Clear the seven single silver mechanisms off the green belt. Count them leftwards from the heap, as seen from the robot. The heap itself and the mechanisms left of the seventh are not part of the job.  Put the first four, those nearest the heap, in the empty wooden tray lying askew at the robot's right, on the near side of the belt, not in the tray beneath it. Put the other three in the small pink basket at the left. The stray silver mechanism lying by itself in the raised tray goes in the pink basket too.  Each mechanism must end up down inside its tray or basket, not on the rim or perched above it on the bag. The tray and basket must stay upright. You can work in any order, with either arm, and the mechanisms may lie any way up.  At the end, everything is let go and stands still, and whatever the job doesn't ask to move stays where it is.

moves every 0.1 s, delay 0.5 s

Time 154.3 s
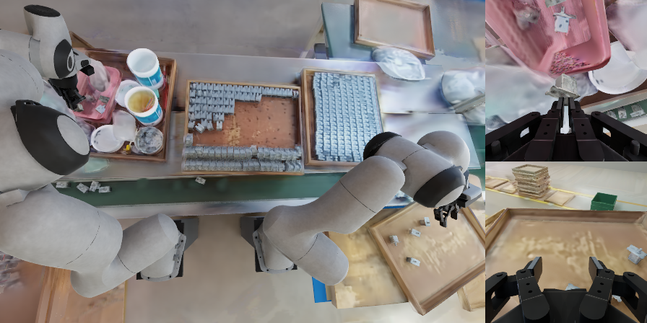C574 R743715241540551424412500453058e618621277 L362699347470590468584509447006e422589268

L503495521499510501494
L503495521499510501494
L503494521500510500494
L503494521500510500494
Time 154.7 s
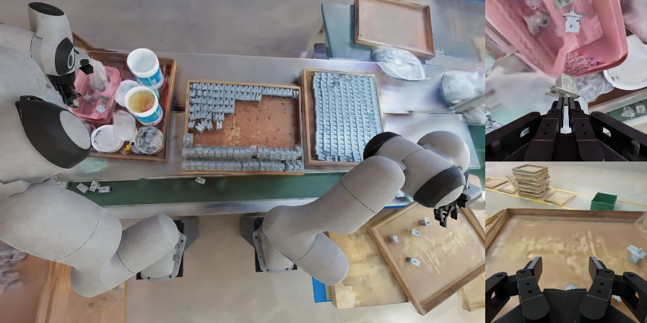C574 R743715241540551424412500453058e618621277 L358700351465588469578509438006e420591271

L504494519500508500494
L506493517501506500494
L509492516501505500494
L510491515501505499494
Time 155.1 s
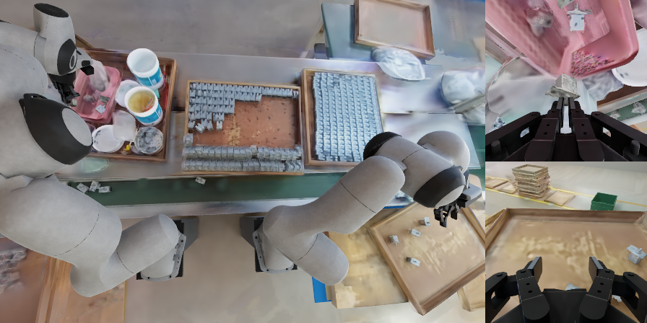C574 R743715241540551424412500453058e618621277 L355701353461586469573509433006e420593273

L510490515502504499494
L510490514502504499494
L510491512501503499494
L508494507
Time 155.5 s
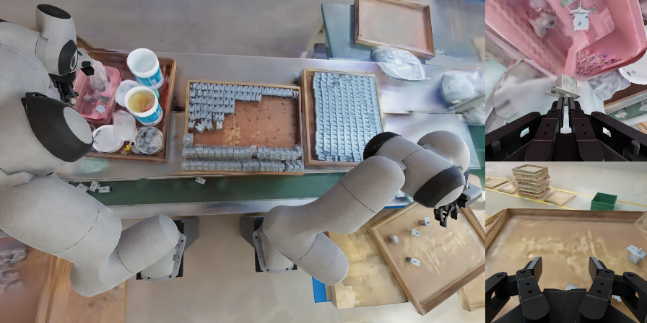C574 R743715241540551424412500453058e618621277 L354702355459586469570509429006e419594274

L505496502
L503498498
L501499495
L501499495
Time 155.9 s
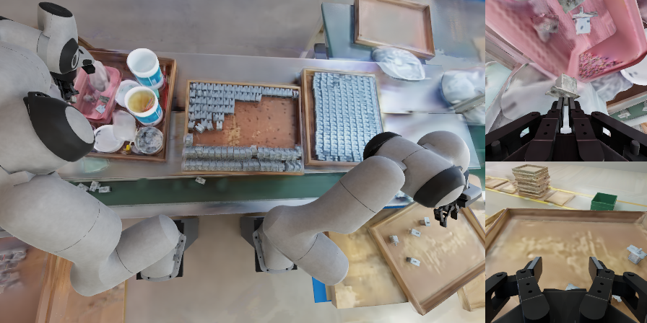C574 R743715241540551424412500453058e618621277 L354701357458586471569509428006e419595274

L502499496
L502499497
L502498498
L502499498
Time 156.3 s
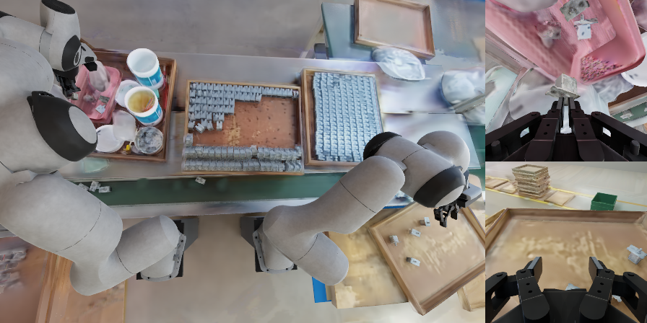C574 R743715241540551424412500453058e618621277 L356700359457586472567509426006e420595275

L502499498
L502500498
L502500499
L502501499
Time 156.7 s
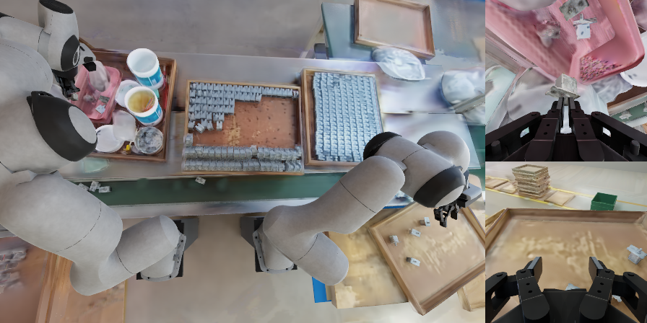C574 R743715241540551424412500453058e618621277 L356700359458586472568509427006e420594275

hold
hold
hold
hold
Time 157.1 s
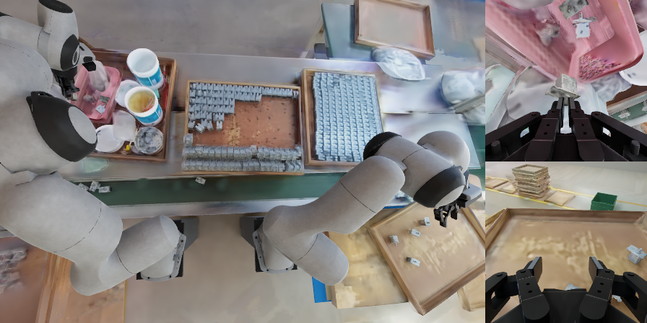C574 R743715241540551424412500453058e618621277 L356700359458586472568509427006e420594275

hold
hold
hold
L499515501
